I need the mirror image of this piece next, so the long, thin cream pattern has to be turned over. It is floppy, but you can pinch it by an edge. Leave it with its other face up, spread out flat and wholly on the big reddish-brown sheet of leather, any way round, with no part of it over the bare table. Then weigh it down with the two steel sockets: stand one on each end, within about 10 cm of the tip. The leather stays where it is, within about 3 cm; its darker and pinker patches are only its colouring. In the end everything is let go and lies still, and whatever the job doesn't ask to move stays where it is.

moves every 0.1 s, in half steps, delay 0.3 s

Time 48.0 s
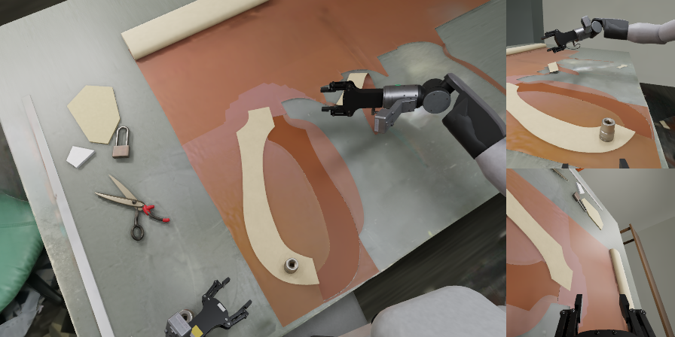C566 R547699390405527515485417553046e652680312 L492721271569525568572492431065e479681155

L450506462495482507500
L437508456495478509500
L461506473496486505500
L463506474496488505500
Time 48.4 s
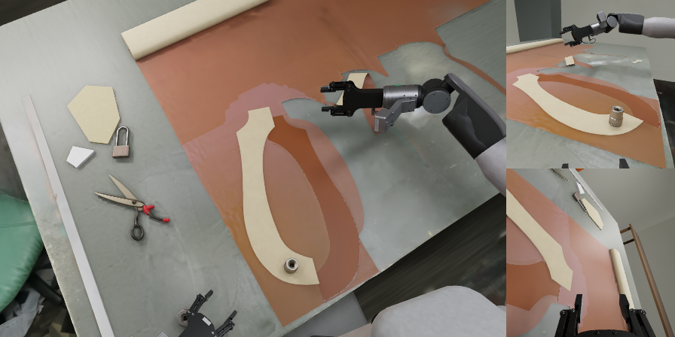C566 R547699390405527515485417553046e652680312 L483722265559529575580493440065e485677151

L449506464495484509500
L442508460495480509500e545502487
L464504472496486505500e535508492
L467500479499488504500
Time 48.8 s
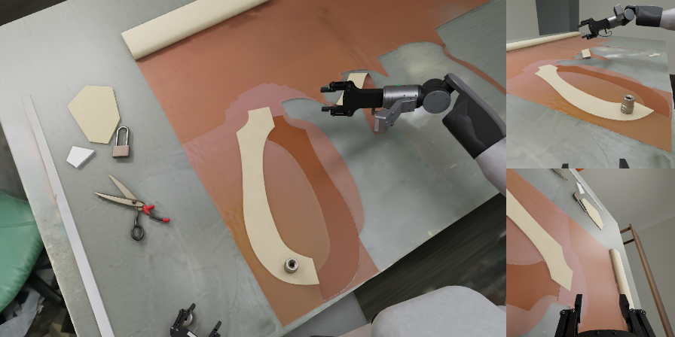C566 R547699390405527515485417553046e652680312 L475723259551533580585495448065e491675148

L469502480498490506500
L470504478496490505500
L476502483497492503500
L480502486499492502500
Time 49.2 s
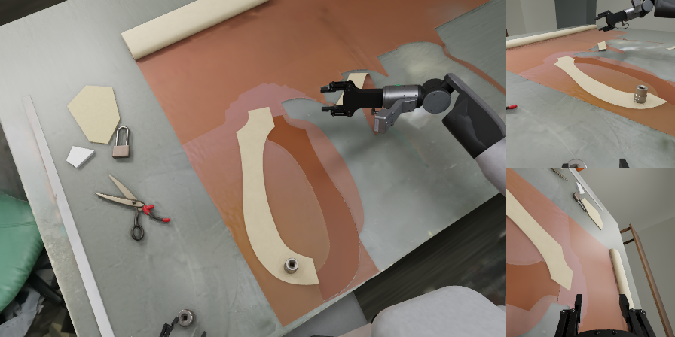C566 R547699390405527515485417553046e652680312 L466724253540537584590498458065e497675146

L483502489499494502500e515510499
L486502491499496502500e513510500
L488498493499496502500
L489500494
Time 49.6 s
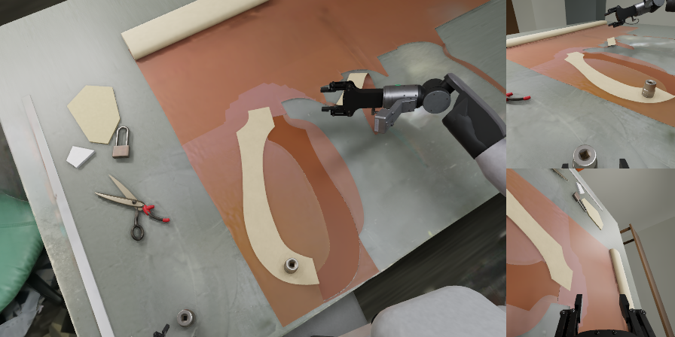C566 R547699390405527515485417553046e652680312 L462725250535539585592499462065e500675145

L490500492499496502500
L490500492
L493500495499496502500
L497500497
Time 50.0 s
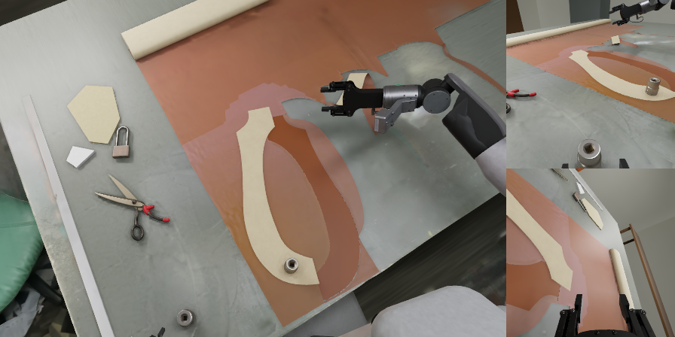C566 R547699390405527515485417553046e652680312 L460725249533540585593499464065e501676145

hold
hold
hold
hold
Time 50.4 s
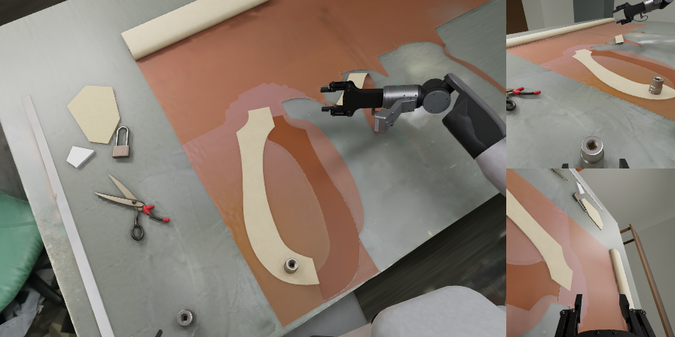C566 R547699390405527515485417553046e652680312 L459725248531540586594500466065e502677145

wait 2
L507516522
L516532544
L526536556
L526536556
L520530544500502500500
L514522531
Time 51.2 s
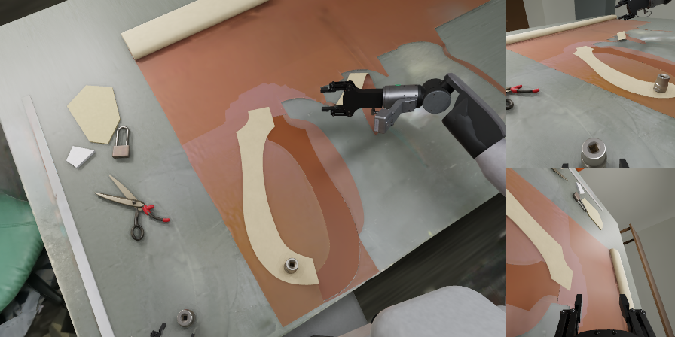C566 R547699390405527515485417553046e652680312 L461730253530541586594501467065e500678146

L509510516501502498460
L504502508501502498460
L499500502500500500467
L499500502500500500480e506508502
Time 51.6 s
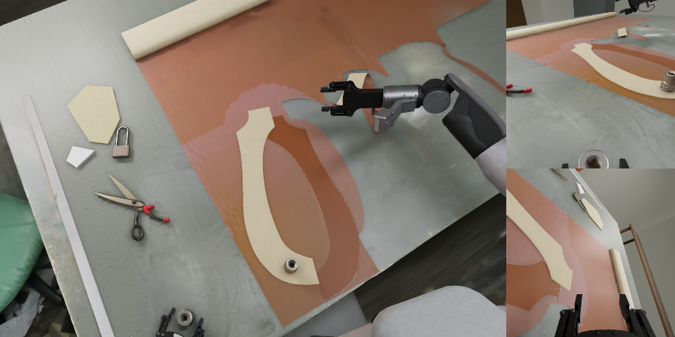C566 R547699390405527515485417553046e652680312 L464735261531541586594500466052e497682148

L499500502500500500480e506510502
L499500502500500500480
L500482500
L500464500
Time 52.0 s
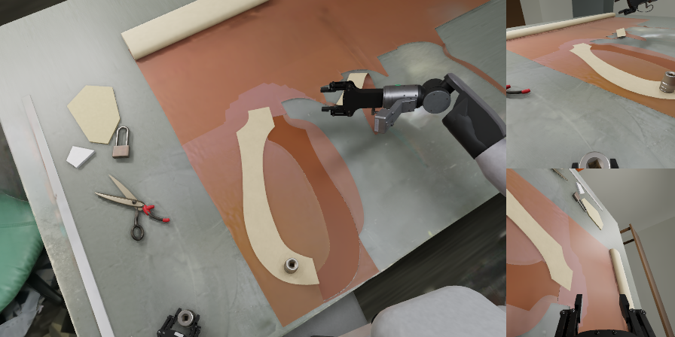C566 R547699390405527515485417553046e652680312 L464735261532541585594500465040e497682148

L500432500
L500414500
L502444501
L502482501e509506499
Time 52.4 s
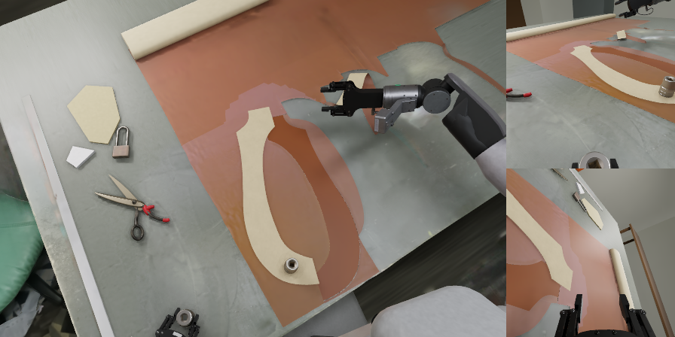C566 R547699390405527515485417553046e652680312 L464730261531541585594500466040e498681148

Le508510501
L499494502
L500496500
hold
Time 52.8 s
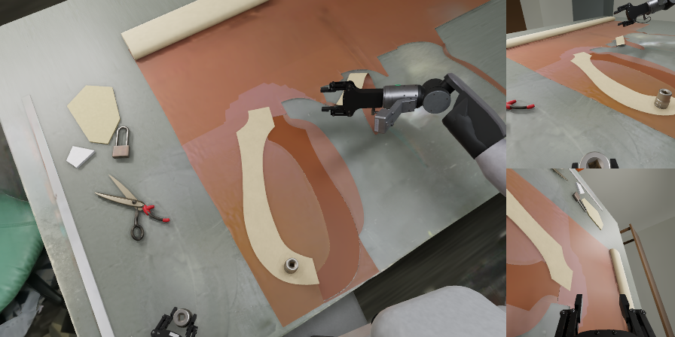C566 R547699390405527515485417553046e652680312 L464722261532542585594500465040e499679147

hold
hold
hold
hold
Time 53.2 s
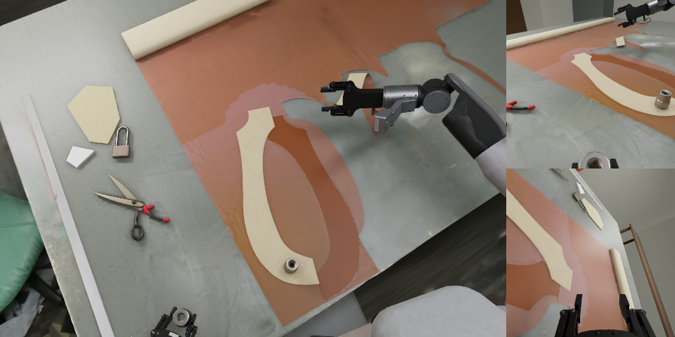C566 R547699390405527515485417553046e652680312 L464722261531541585594500465040e499680147

hold
L510498529503500499490
L522498557504502495490
L531496571505506493490
L521498548503504497490
L521496546505504498490
L524498558504502495490
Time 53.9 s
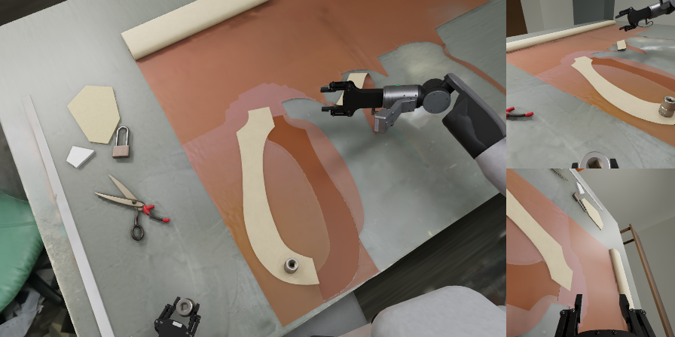C566 R547699390405527515485417553046e652680312 L467721270533539586594498465040e495683149

L531496571504504495490
L523496547503504497490
L523496547504506495490
L523500560504504495490
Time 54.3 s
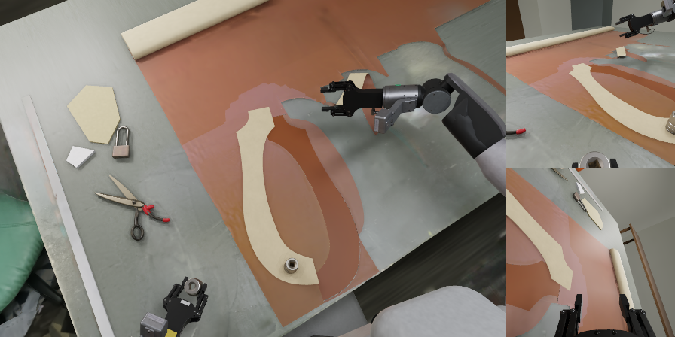C566 R547699390405527515485417553046e652680312 L471721281534536587593497464040e488686153

L528498570506504496490
L521498546503504497490
L521498546503504497490
L523498560504502495490
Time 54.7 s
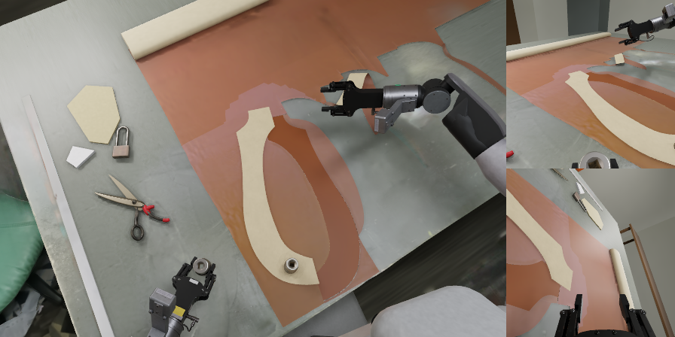C566 R547699390405527515485417553046e652680312 L475721293537532587592496462040e480690159

L528498568505504493490
L519498546
L519498547503504497490
L522498561503502497490e474530552
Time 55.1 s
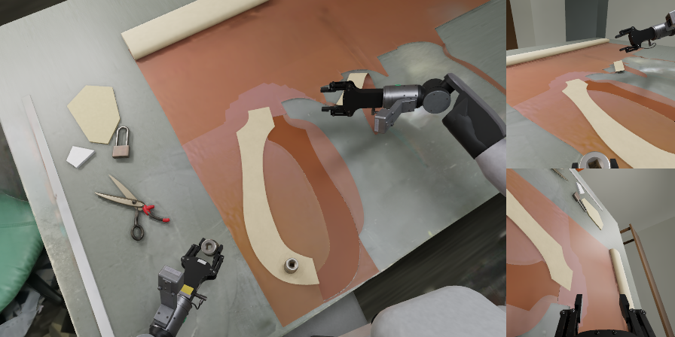C566 R547699390405527515485417553046e652680312 L480720304540529587591494460040e473694166

L526498569506504496490e475536561
L519494547505504498490
L516496549503502497490
L520496561503502497490
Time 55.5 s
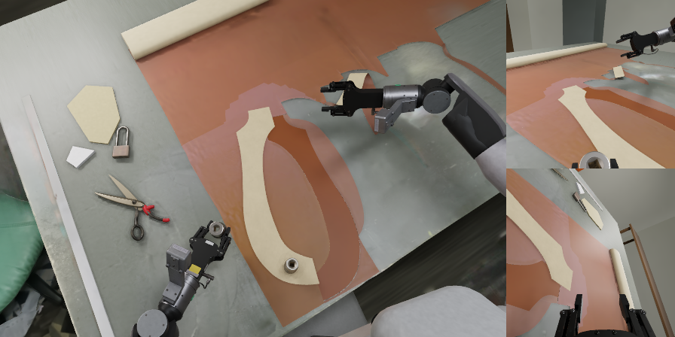C566 R547699390405527515485417553046e652680312 L484720315542526587590492458040e467698176

L526496569506502496490
L517494547
L516496549
L517500564497500501490
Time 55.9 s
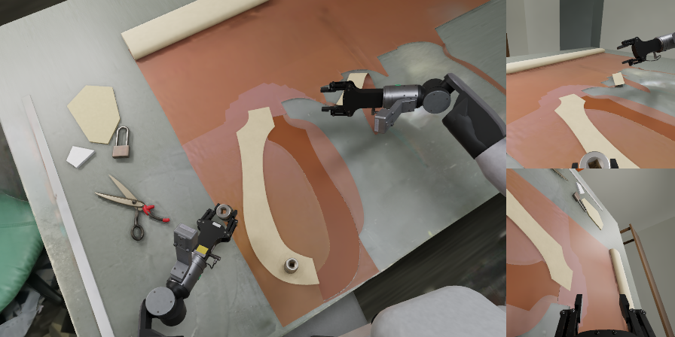C566 R547699390405527515485417553046e652680312 L488720326544523587590492457040e465704186

L522496574499500502490
L514492550
L514494550499498502490
L513500562494496504490
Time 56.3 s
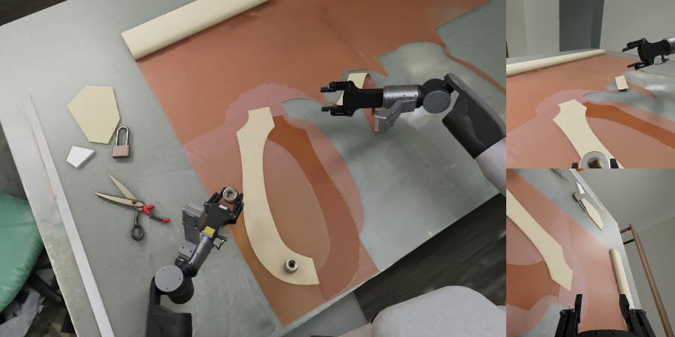C566 R547699390405527515485417553046e652680312 L491720336544524587590491457040e465709196

L521494572496498505490
L514492550
L514496550499498504490
L513502562495496507490
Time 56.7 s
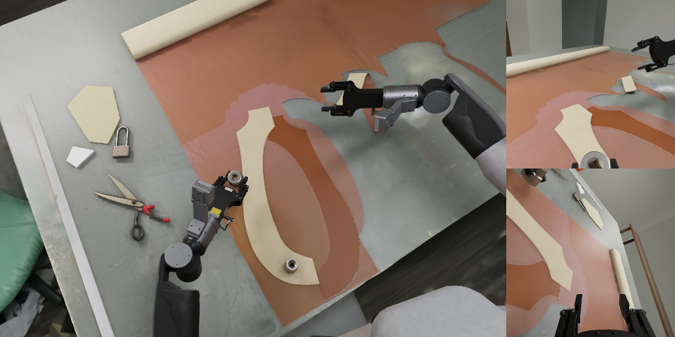C566 R547699390405527515485417553046e652680312 L494720349541528587591493459040e466713210

L522496572496498505490
L514492550
L514494550499498504490
L513502562495496507490
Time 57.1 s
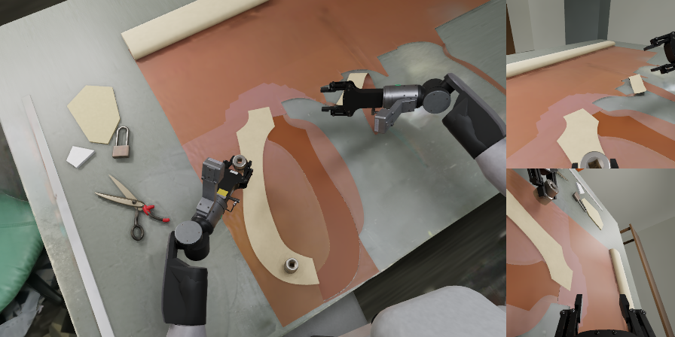C566 R547699390405527515485417553046e652680312 L497720360539531587592495461040e468715222

L522496572496498505490
L514494550e521498553
L514496550499498504490e524496551
L513500562496496505490
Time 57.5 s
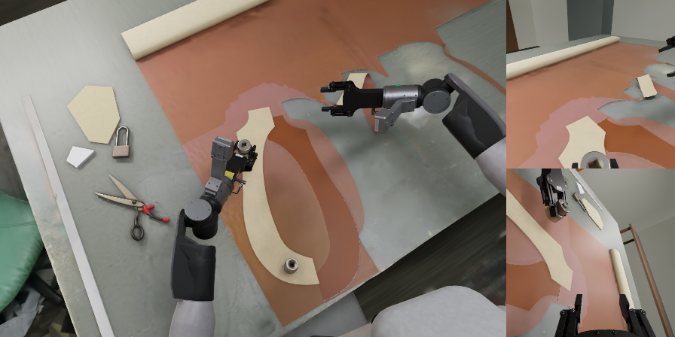C566 R547699390405527515485417553046e652680312 L499720370536534587593497463040e471714233

L520496573496496505490
L514494550
L515506546497500503490
L515522559
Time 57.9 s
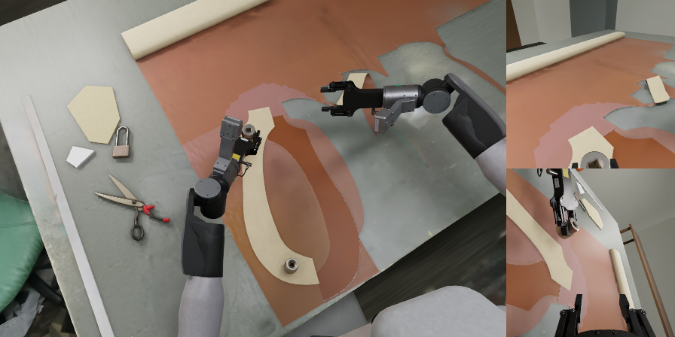C566 R547699390405527515485417553046e652680312 L502720384533538586594499465040e476712246

L520520563499498504490
L519530558
L520538556
L517540547
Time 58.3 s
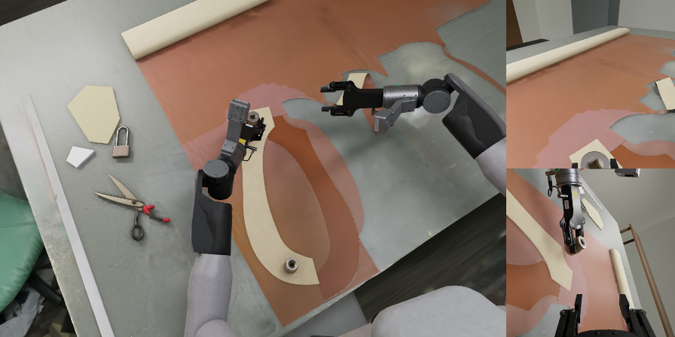C566 R547699390405527515485417553046e652680312 L505723394531540586594500466040e481708256

L508532524
L501526509
L499522502
L502516501
